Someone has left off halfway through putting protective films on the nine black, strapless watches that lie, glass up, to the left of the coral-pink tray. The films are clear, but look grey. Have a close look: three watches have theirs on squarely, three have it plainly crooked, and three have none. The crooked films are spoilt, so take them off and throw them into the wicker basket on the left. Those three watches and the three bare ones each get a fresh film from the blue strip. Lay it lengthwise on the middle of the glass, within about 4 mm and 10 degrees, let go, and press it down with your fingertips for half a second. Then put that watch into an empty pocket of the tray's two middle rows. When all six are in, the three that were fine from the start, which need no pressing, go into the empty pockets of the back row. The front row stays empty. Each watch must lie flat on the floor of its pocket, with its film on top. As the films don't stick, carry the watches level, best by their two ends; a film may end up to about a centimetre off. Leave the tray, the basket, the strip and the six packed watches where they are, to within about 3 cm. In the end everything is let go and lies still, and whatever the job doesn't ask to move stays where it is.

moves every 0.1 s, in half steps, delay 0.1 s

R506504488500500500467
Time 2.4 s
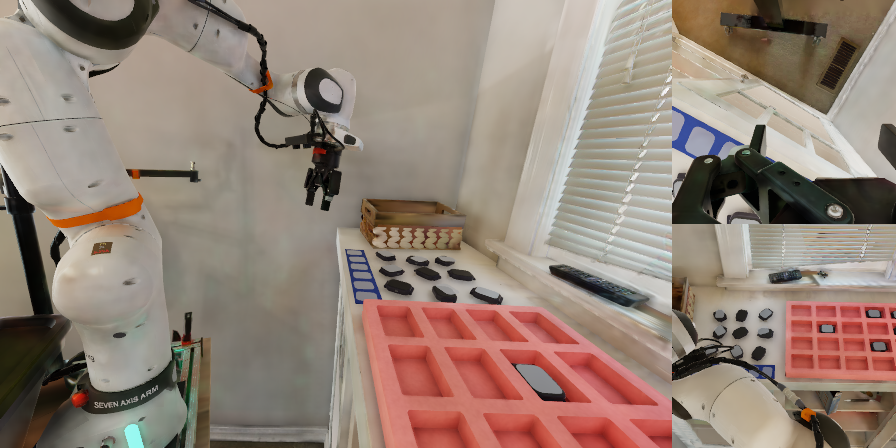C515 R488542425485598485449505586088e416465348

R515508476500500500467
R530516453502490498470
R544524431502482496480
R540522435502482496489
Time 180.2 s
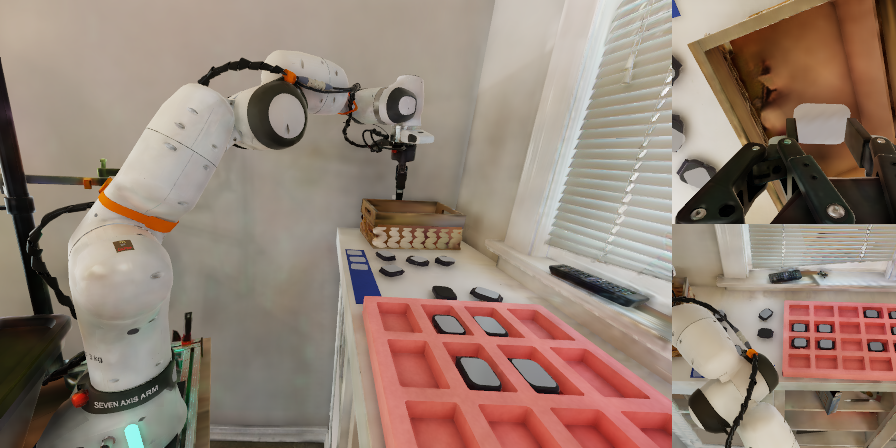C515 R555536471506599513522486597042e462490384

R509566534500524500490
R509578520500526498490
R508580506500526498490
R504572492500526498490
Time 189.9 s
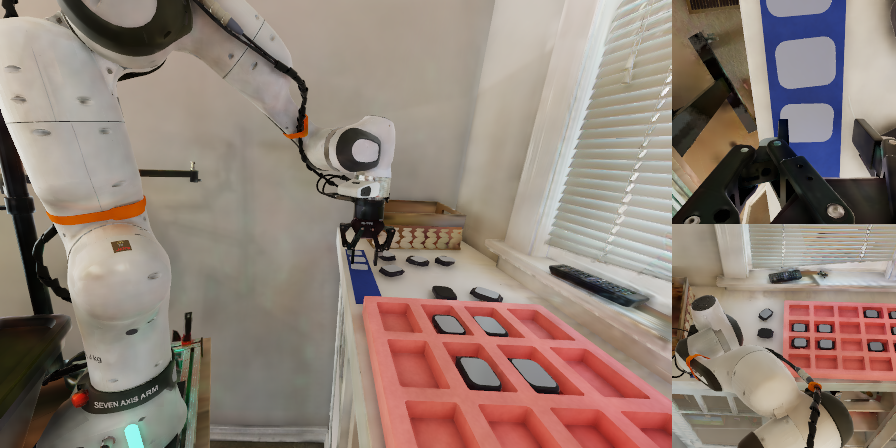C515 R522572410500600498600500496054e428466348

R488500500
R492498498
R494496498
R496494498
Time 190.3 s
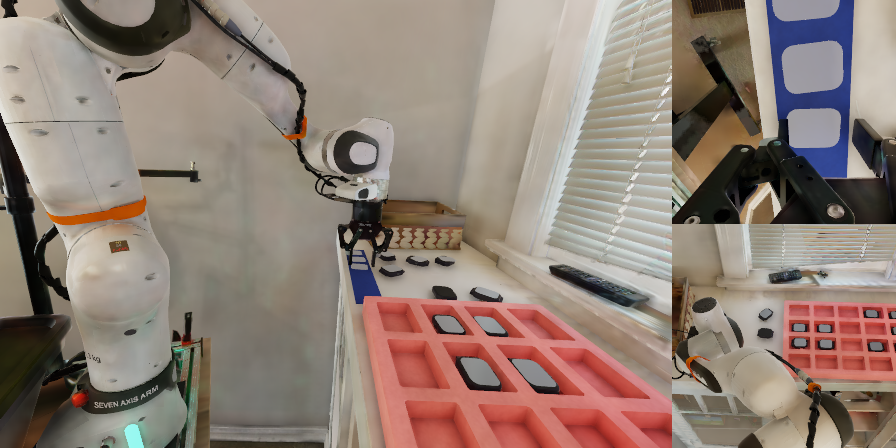C515 R521572410500600499600500496054e428466347

R498496498
hold
hold
hold
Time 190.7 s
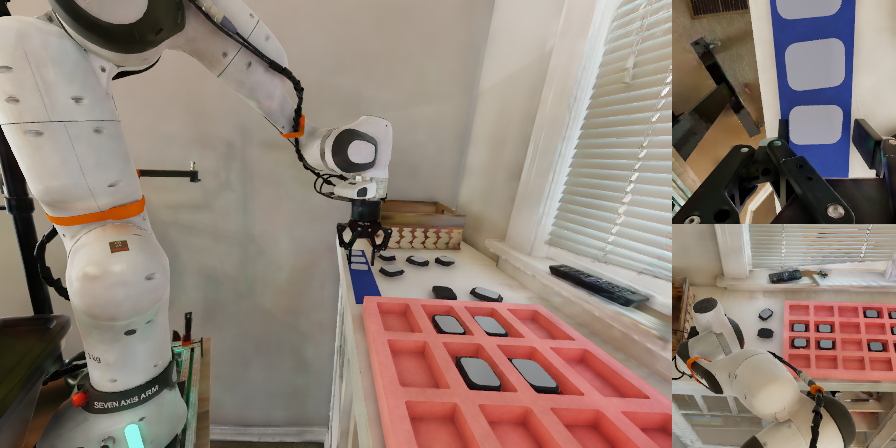C515 R520572410500600500600500496054e427466347

hold
R502508502
R502512506500496500500
R502516506
R504518506
R504518504
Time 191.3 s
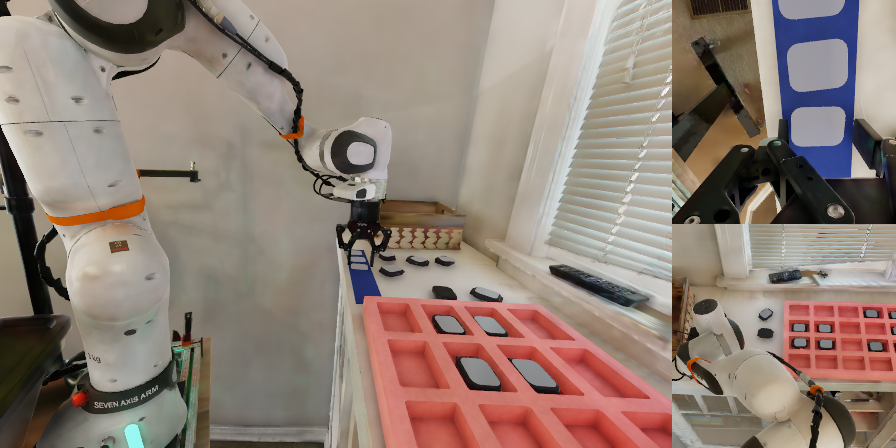C515 R520572410500600500600500496054e427466347

R506516504
R506514504
R506510504
R506508504500496502460
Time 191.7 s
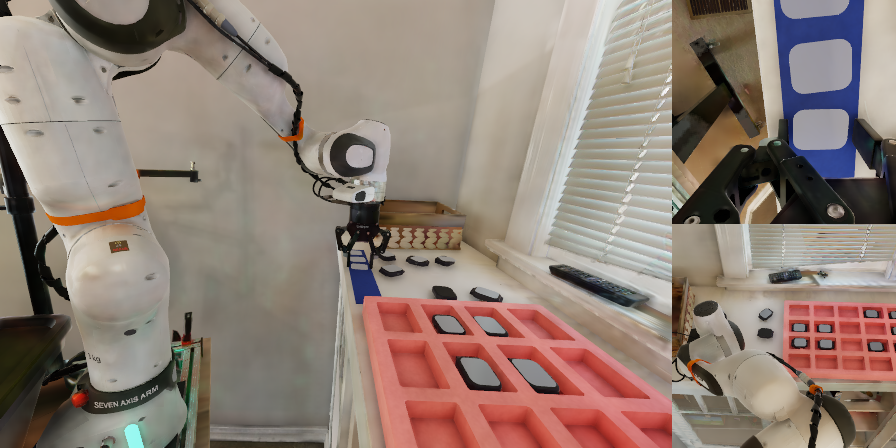C515 R520574410500600500600500496054e427466347

R506508504500496502460
R508510504500496500460
R510512502498498500460
R510512502498498500460
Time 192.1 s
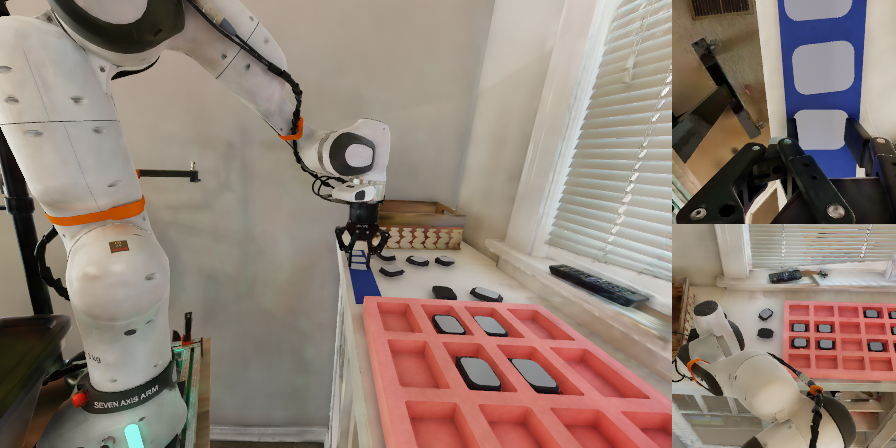C515 R519573410500600501600500497042e427466346

R510512502498498500460
R510512502
R510512502
R510512502
R510512502
R510496502
R510480502
R514456500498488500490
R516432497498476500490
R529428481498464502490
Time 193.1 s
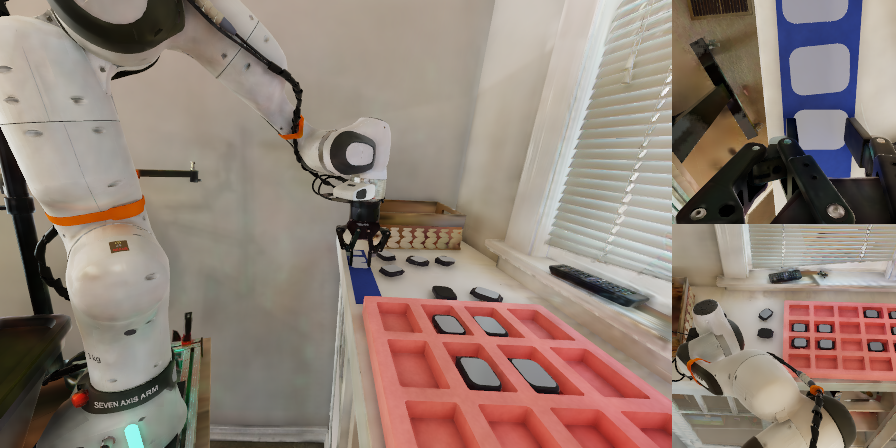C515 R521571411501600501600499501042e427466346

R541434463498456502490
R554452448496452502490
R560470438496448504490
R564482438494448504490
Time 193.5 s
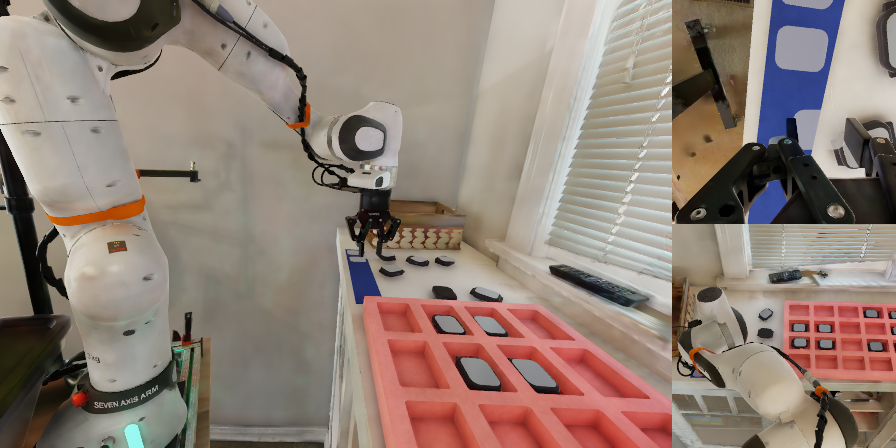C515 R527564406501600503597498525042e428466346

R568490440494448504490
R570494444494448504490
R570494444492446504490
R570492446494446504490
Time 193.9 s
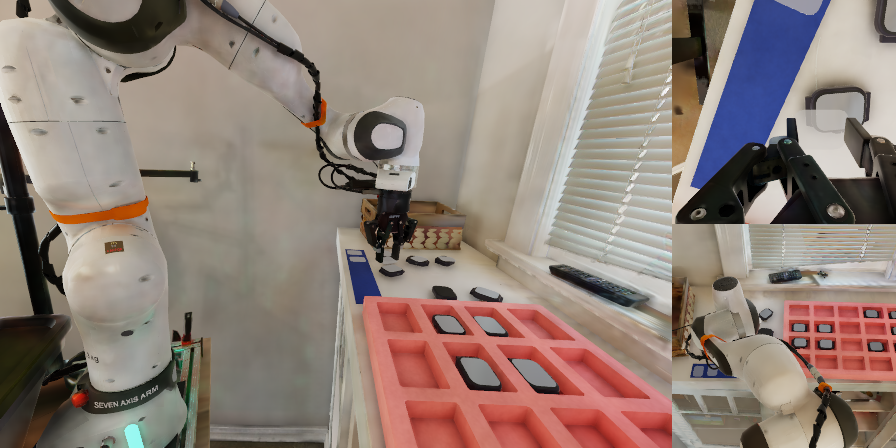C515 R537563397501600503587497550042e431466347

R570492446494446504490
R570490446494448504490
R570490448494448504490
R570492450496448506490
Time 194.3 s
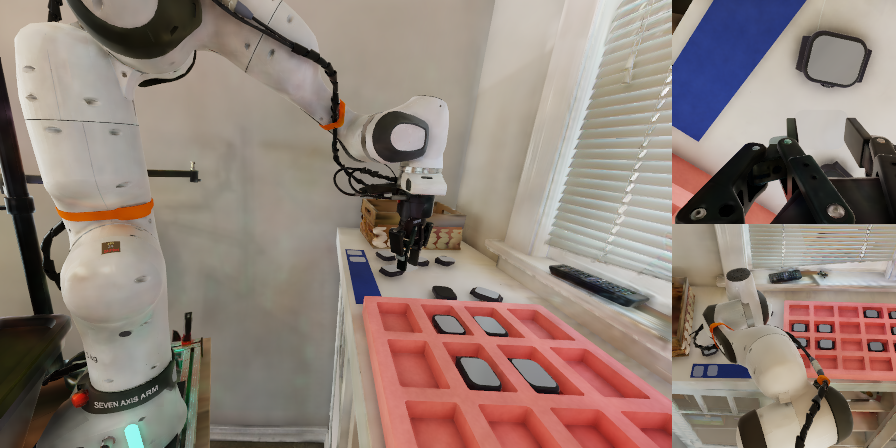C515 R546563390502600502572497569042e436467349

R570492452496448506490
R549492466496462506490
R545496469496466506490
R539498475496468506490
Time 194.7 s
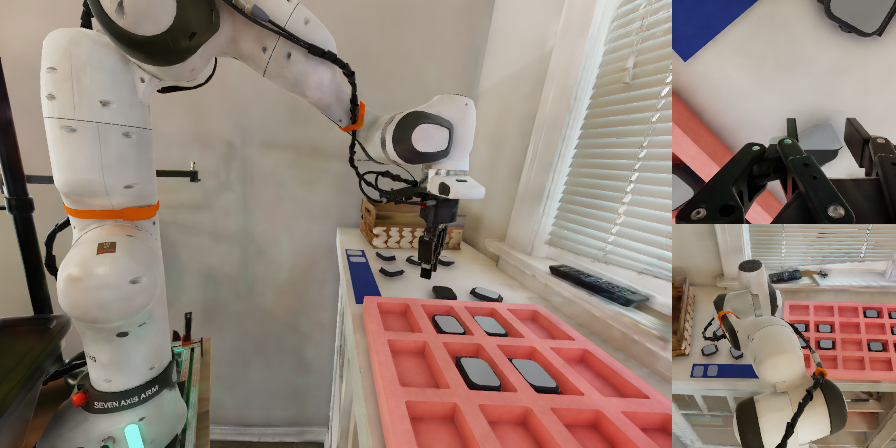C515 R556564382502600501553498585042e442469351

R539498475498470506490
R531496479498478506490
R525502483498476506490
R516504489498472506490
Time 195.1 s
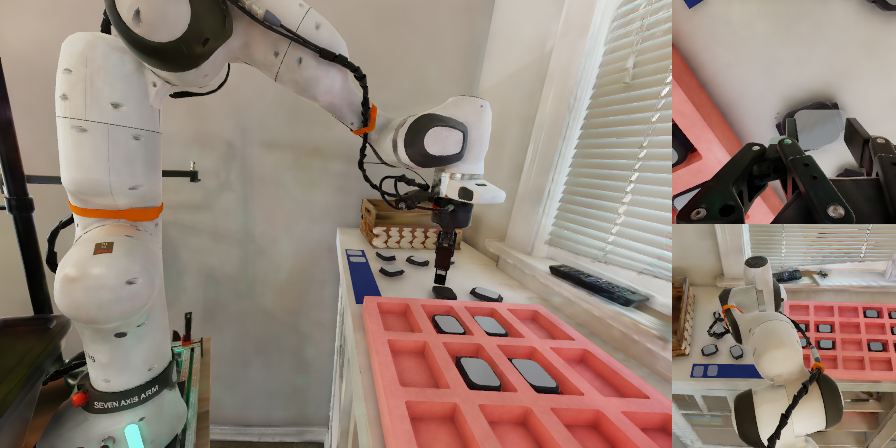C515 R561565379502600501540498591042e445470352

R514508492498472506490
R512506494498476504490
R510506496498472504490
R510508498498464502490
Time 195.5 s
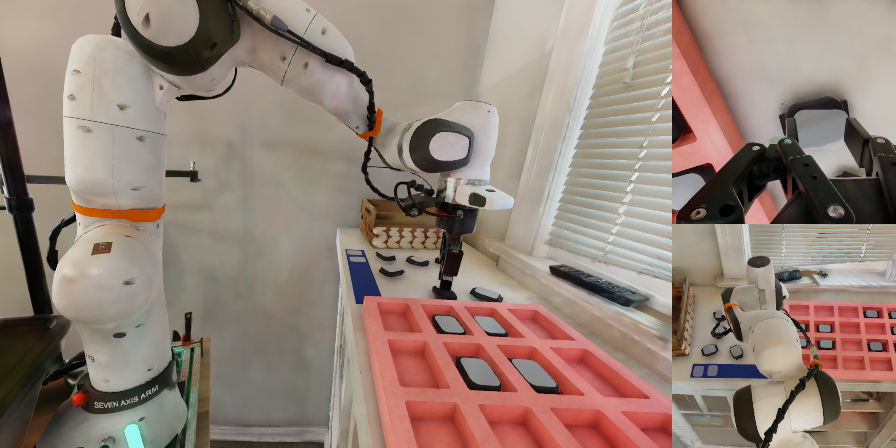C515 R562567378500600501528499596042e447471353

R510506498498468502490
R510504500498472500490
R508504502498476500490
R508500502500484500490
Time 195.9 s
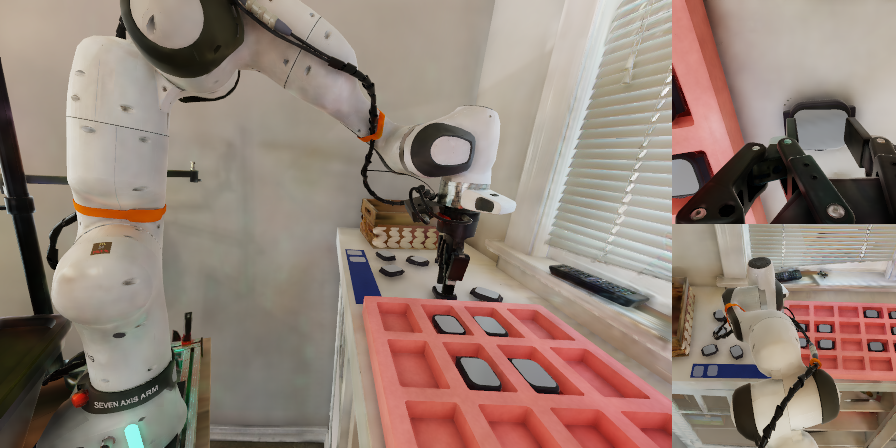C515 R562569377500600500514500599042e448471353

R506498504500490500490
R506498504
R506496504
R506496504
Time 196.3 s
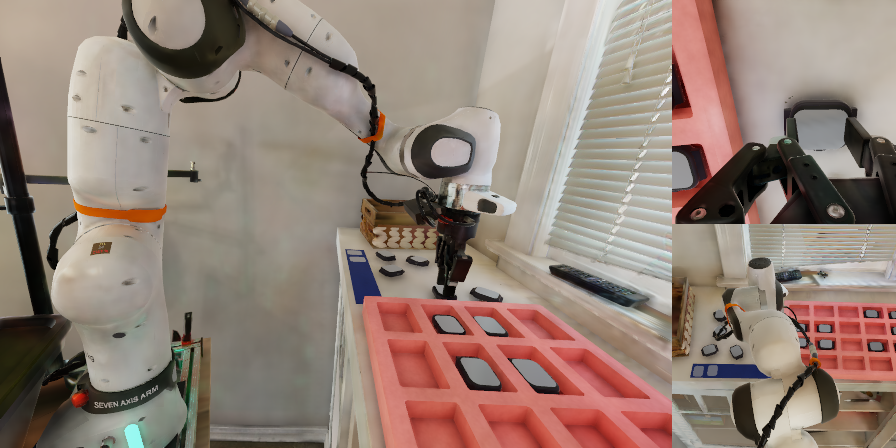C515 R563569377500600500509500600042e448471353

R506496504
R506496504
R506496502
R504498502
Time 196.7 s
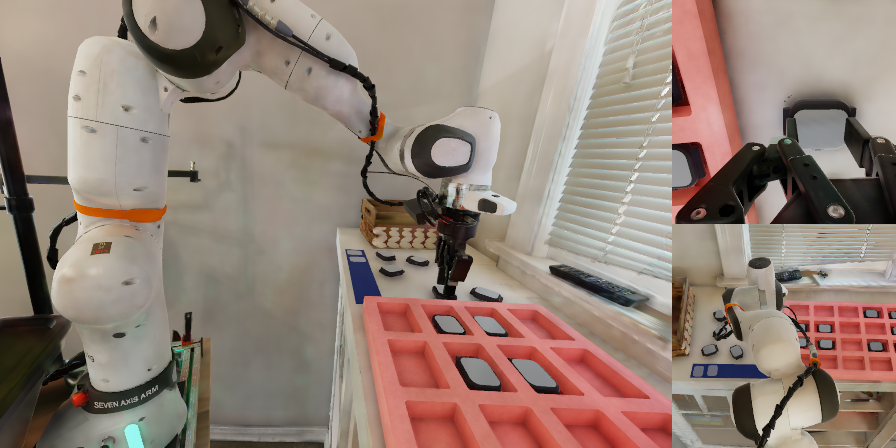C515 R563569378500600500508500600042e449471354

hold
hold
hold
hold
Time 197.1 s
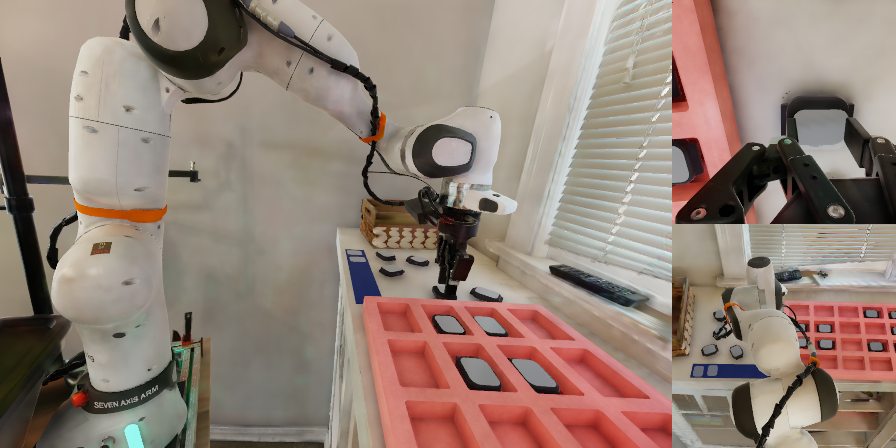C515 R564569378500600500508500600042e449472354

hold
R496500498
R494500498
R494502498
R492504500
R492506500
R492508500
R494510498
R494510498
R494508498
R494506500
R494504500
